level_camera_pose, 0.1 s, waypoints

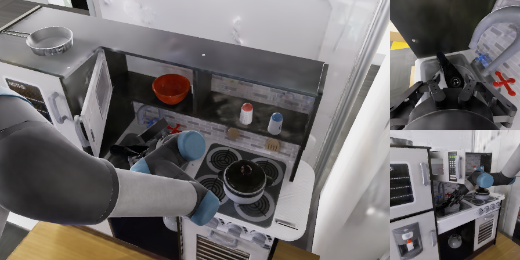R -160 810 721, -54 67 51, 66 -5 75, 69. Camera 850, 0 70 71, 100 0 0
R460703430446567551566495575069

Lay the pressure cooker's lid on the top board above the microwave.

R460703430447567552566495575028
